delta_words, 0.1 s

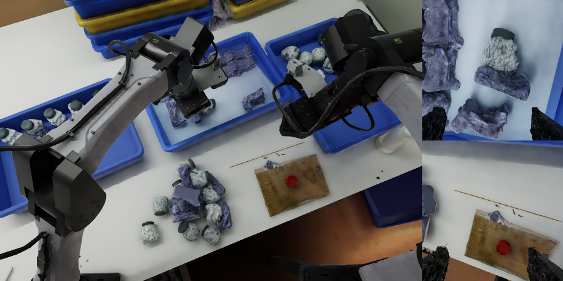R 178 525 227, -32 95 0, 83 28 49, 64. L -50 599 333, 11 97 24, 51 15 -85, 67. Camera 702, 0 94 35, 100 0 0

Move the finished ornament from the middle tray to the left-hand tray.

R right 0 tipaway 0 close 1 L right 16 up 3 near 1 tipnear 1 ccw 1 tipright 2 close 1
